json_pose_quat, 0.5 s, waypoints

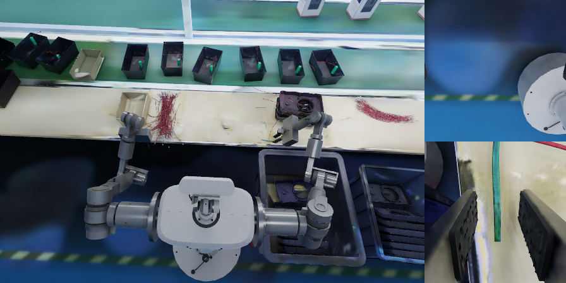R 559 -397 36, 5 42 -91, 99 -12 0, 27. L 482 430 25, 0 0 -100, 0 -100 0, 94. Camera -149 -14 1324, 46 1 -89, 4 -100 1
{"right": {"position": [0.559, -0.397, 0.036], "rotation": [0.144, -0.729, -0.649, -0.162], "gripper": 0.027}, "left": {"position": [0.482, 0.430, 0.025], "rotation": [0.001, -1.000, 0.002, -0.002], "gripper": 0.094}}

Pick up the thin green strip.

{"right": {"position": [0.560, -0.400, 0.026], "rotation": [0.144, -0.728, -0.651, -0.163], "gripper": 0.026}, "left": {"rotation": [0.001, -1.000, 0.003, -0.002]}}
